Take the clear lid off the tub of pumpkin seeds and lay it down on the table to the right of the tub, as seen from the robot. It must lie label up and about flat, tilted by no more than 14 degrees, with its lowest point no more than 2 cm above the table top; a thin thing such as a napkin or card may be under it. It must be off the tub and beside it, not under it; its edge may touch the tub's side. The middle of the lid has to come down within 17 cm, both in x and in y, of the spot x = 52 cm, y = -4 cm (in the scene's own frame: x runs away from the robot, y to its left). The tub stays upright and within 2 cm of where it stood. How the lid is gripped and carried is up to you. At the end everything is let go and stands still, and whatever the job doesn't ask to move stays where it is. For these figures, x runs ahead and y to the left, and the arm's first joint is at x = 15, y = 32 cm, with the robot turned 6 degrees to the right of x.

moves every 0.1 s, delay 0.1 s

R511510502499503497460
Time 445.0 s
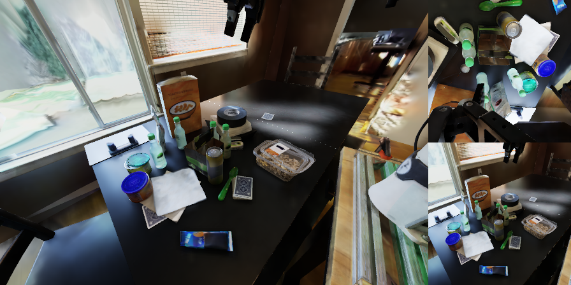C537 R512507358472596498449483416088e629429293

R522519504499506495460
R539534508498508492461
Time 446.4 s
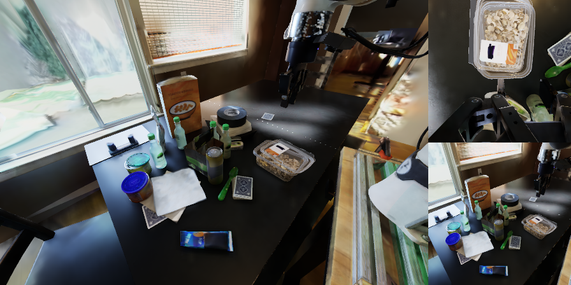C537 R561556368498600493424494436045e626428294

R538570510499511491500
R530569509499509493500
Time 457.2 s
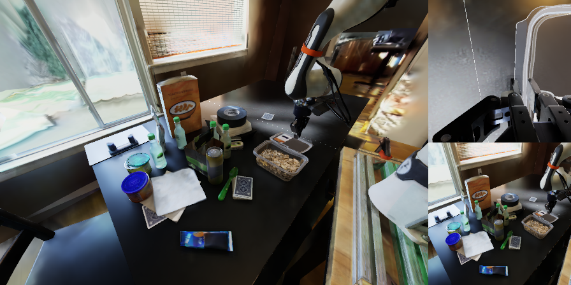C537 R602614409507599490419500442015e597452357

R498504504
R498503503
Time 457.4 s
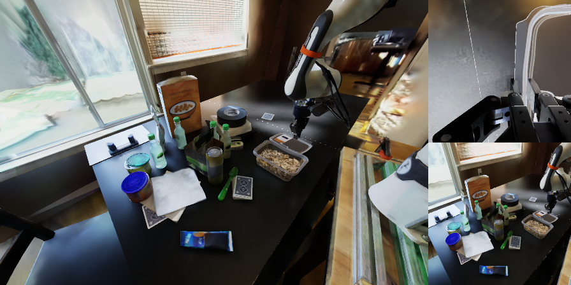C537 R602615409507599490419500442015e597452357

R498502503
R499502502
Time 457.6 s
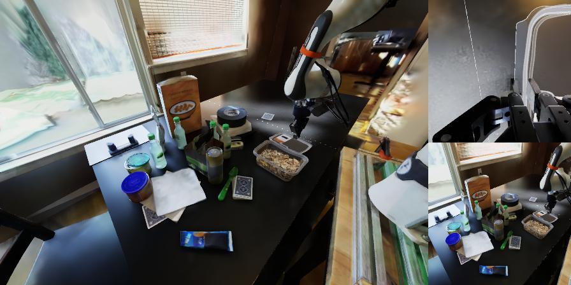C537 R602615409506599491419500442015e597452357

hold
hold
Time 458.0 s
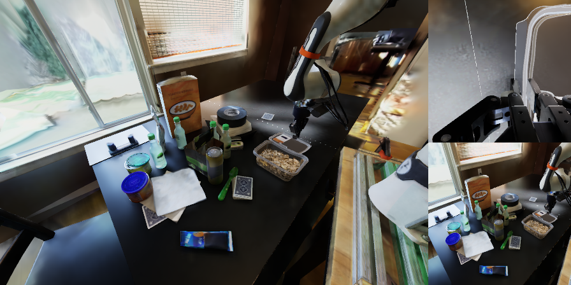C537 R602615410505600492419500442015e597453358

R500499499500500499517
R500497499500500499517
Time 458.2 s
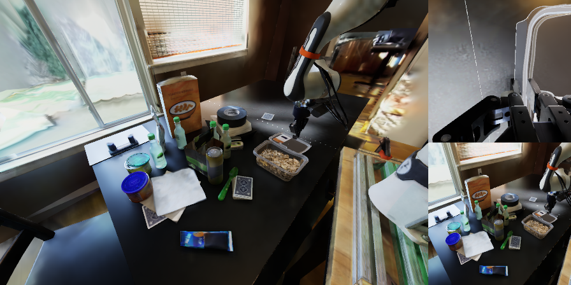C537 R602615410505600492419500442019e597453358

R500496499500500499508
R500492499
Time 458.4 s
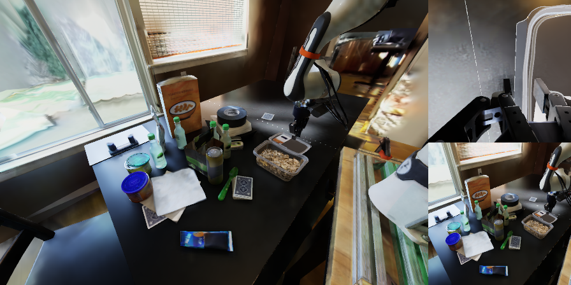C537 R602615410505600492419500442032e597453358

R500488499
R500476499500500499514
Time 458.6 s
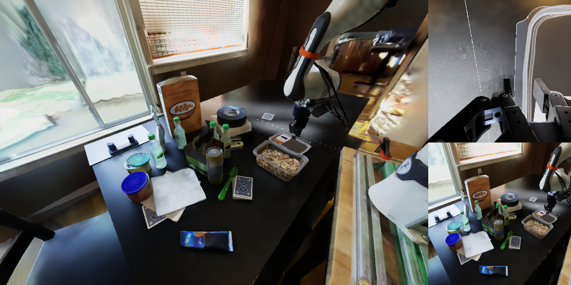C537 R602615410505600492419500442032e597453358

R500465499500500499514
R501451497499500499511
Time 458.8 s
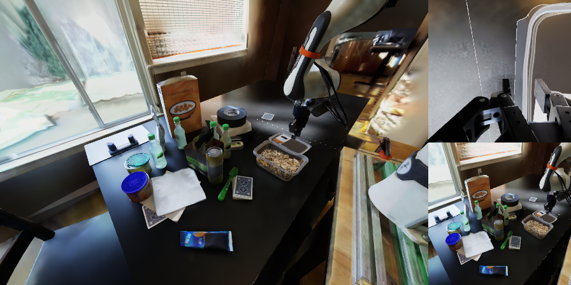C537 R601614411505600493419500441039e597452357

R501442493
R502442490
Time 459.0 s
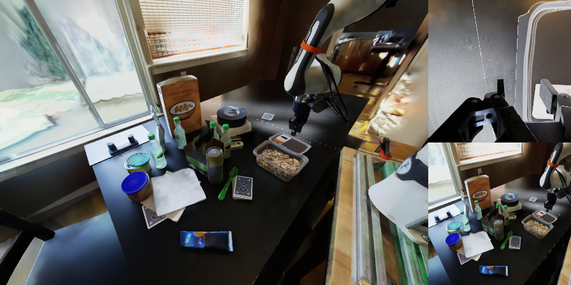C537 R601607413505600493420500440046e598448352

R502446488
R502458487
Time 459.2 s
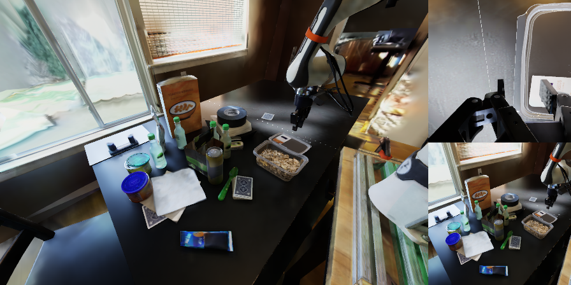C537 R601602413505600493420500440045e599445349

R502469487
R502480487499502498500
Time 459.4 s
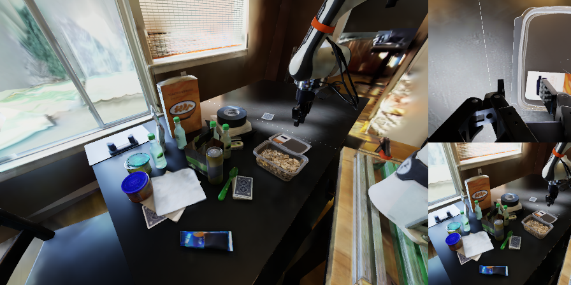C537 R601595413504600493420500440045e600441344

R502488488499502498500
R502492489498502498500
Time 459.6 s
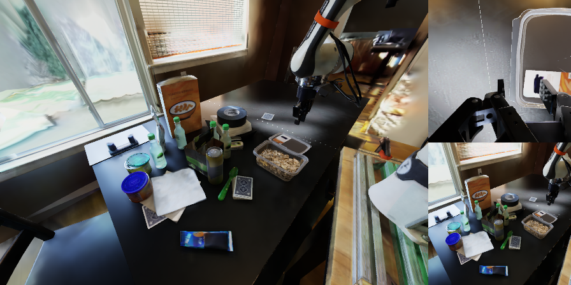C537 R601594412504600494420500440045e601440343

R503493491498502498500
R503492492499502498500
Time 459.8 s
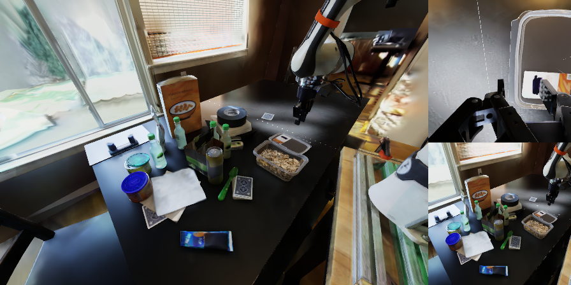C537 R601594411504600493420499440045e601440342

R503492492499502498500
R502493493
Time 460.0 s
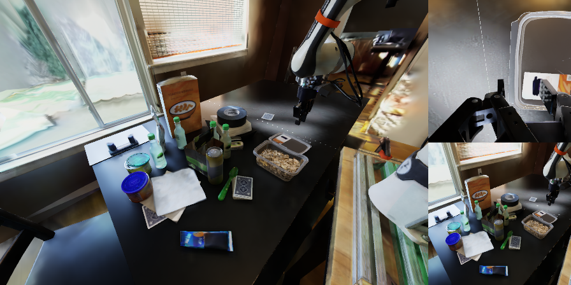C537 R601594411505600493420500440045e601440342

R501494495
R500496497
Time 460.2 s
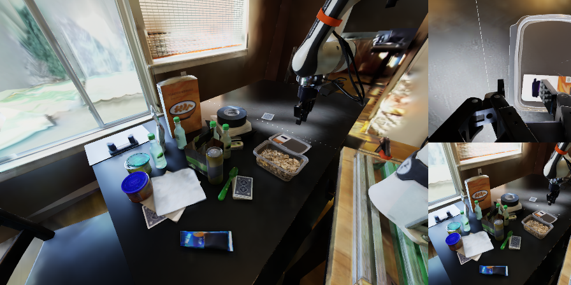C537 R602593410506600492419500441045e601439341

R500498499
hold
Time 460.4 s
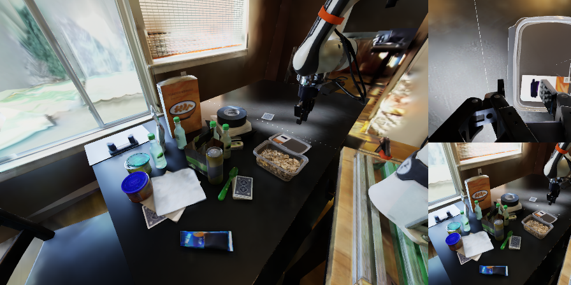C537 R601592409506600492419500441045e602438340

hold
hold
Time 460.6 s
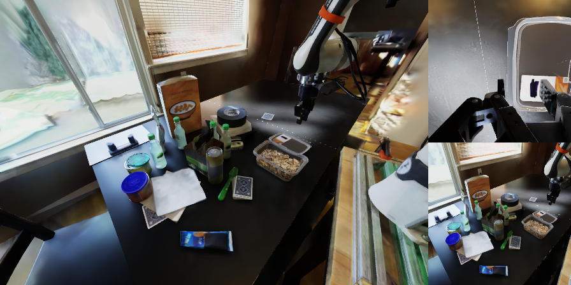C537 R601592409506600492419500441045e602438340

hold
hold
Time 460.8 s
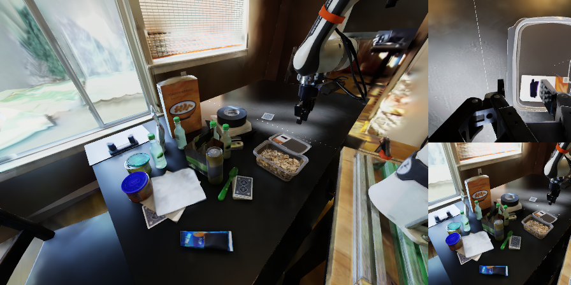C537 R601592409506600492419500441045e602438340

hold
hold
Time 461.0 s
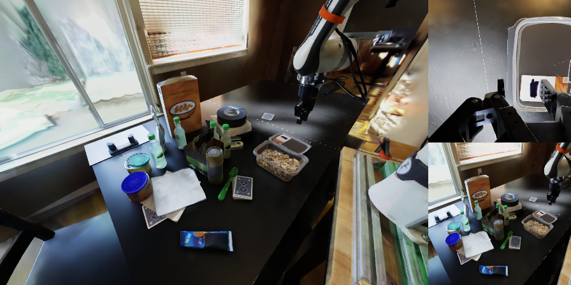C537 R601592409506600492419500441045e602438340

hold
hold
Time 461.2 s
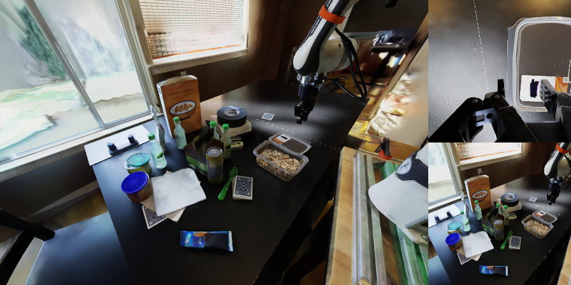C537 R601592409506600492419500441045e602438340

hold
hold
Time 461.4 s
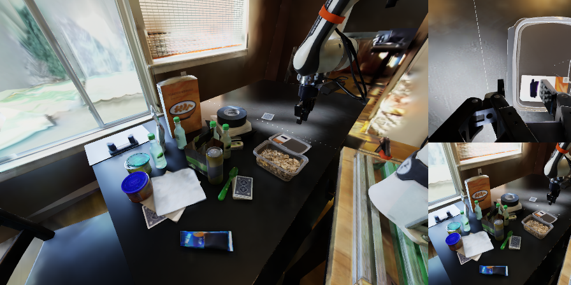C537 R601592409506600492419500441045e602438340

hold
hold
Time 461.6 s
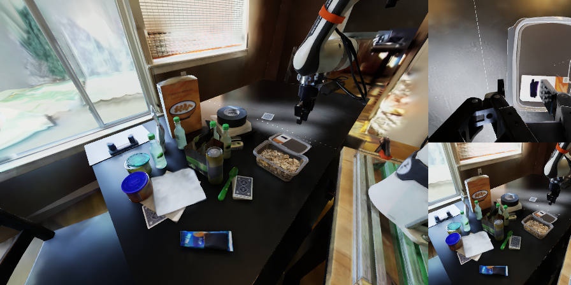C537 R601592409506600492419500441045e602438340

hold
hold
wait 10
done
